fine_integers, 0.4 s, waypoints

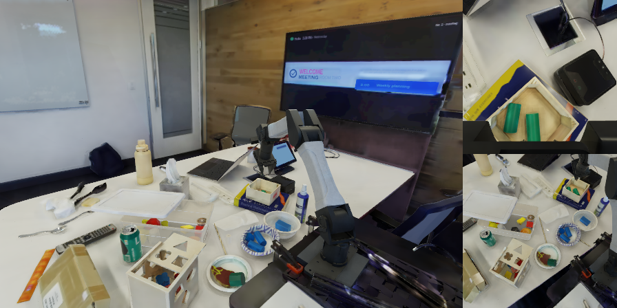R 467 -290 185, 39 -39 -83, -49 -85 17, 35. Camera -168 566 649, 68 -66 -33, -69 -73 3
46744,-29038,18537,26702,-6451,7029,3522

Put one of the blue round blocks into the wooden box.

37134,-14842,16921,29946,-2295,7559,3694
